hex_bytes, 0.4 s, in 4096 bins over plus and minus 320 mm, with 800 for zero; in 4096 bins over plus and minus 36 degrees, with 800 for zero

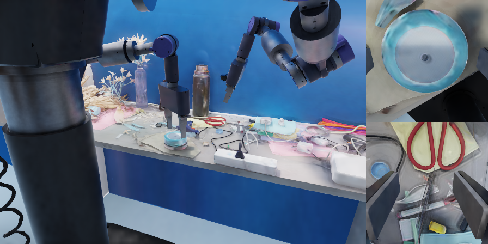R 195 290 1033, -22 96 17, 37 -8 92, 46. L -25 359 837, 6 100 4, 53 0 -85, 90. Camera 426, 0 36 93, 100 0 0

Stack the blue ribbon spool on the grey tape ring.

8008008008008008007F481A7F365E7F67F7800000
